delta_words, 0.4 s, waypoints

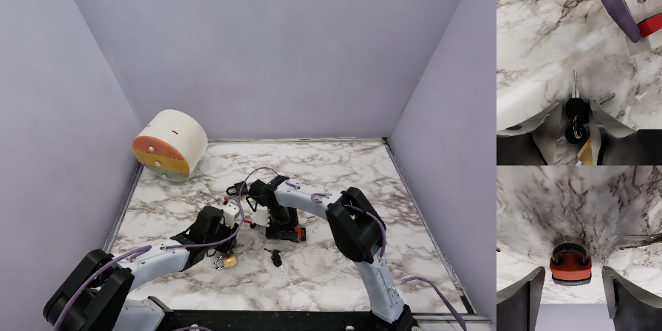R 132 802 396, 21 98 -2, 9 1 100, 64. L -90 797 371, 44 69 58, 84 -8 -54, 32. Camera 824, -3 75 66, 100 3 0

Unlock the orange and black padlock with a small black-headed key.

R right 4 down 9 near 2 tipaway 0 close 1 L left 1 down 3 near 1 tipaway 0 close 1
